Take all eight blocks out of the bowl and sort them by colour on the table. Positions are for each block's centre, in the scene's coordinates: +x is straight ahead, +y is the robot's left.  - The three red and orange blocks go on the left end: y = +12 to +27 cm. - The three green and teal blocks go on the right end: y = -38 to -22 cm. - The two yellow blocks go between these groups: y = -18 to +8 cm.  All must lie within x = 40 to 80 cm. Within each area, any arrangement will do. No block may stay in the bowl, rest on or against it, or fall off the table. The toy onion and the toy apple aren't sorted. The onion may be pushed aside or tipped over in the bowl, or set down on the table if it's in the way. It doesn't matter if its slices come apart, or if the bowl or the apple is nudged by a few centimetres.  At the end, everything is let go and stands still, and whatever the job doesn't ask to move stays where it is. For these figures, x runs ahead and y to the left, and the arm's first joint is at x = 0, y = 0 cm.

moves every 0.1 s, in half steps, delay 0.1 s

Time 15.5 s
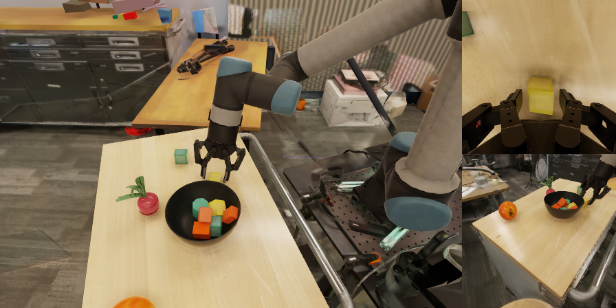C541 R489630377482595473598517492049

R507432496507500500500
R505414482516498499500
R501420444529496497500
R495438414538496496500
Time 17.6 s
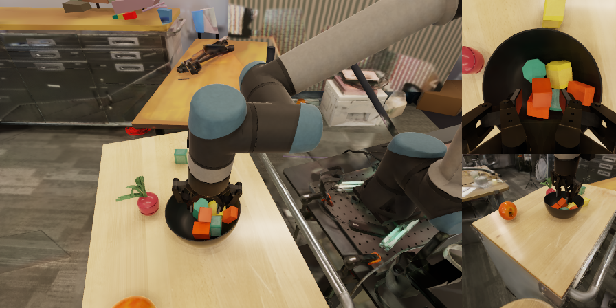C541 R485620342486597519599513504049

R498524504
R501516504
R499510503
R501504502
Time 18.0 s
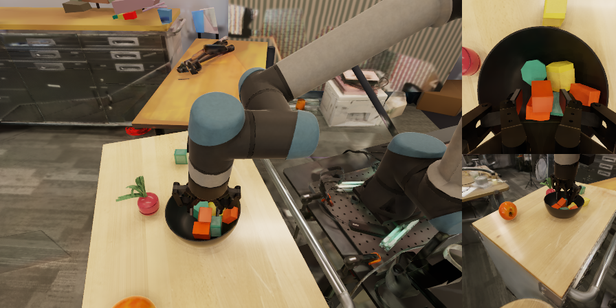C541 R485622343486597519599513504049

R500504500
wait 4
R500502500500498500460
R500502500500498500460
R501502502500498500460
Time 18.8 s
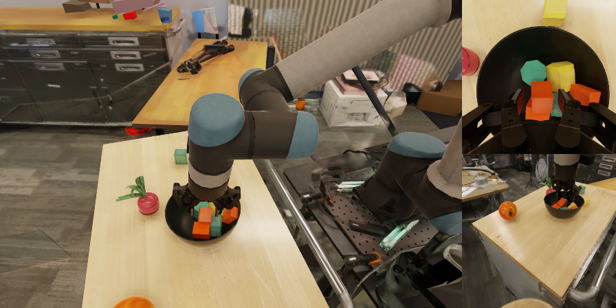C541 R485623343486597519599513505031

R501500502499500498469
R500500500499500498474
R500500500500500500474
R500500500500500500474
